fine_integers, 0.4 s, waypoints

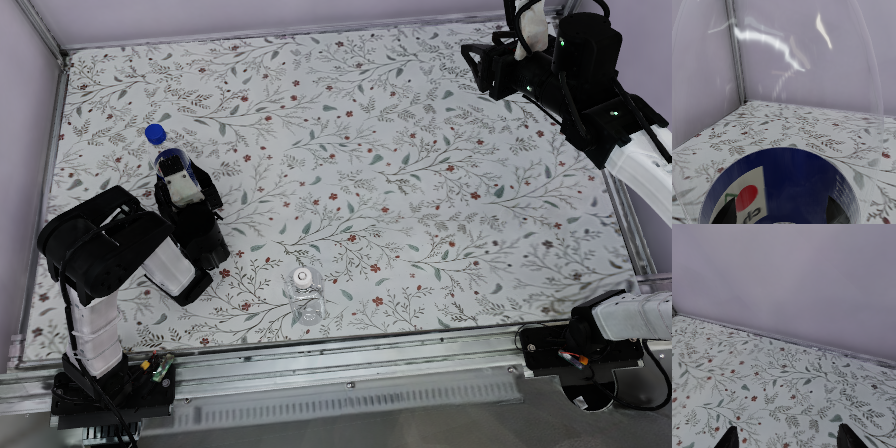R 396 -238 321, 85 42 -32, 42 -91 -9, 56. L 357 280 108, 93 36 0, 36 -93 -1, 55. Camera -166 30 949, 42 -3 -91, -9 -100 -1
39577,-23753,32129,-22865,-4239,-15987,5604,35685,27993,10848,-20201,-3633,-20132,5477

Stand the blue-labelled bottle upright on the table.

39396,-23331,32126,-22905,-4045,-15678,4857,35672,27787,11584,-20283,-3454,-20094,3948
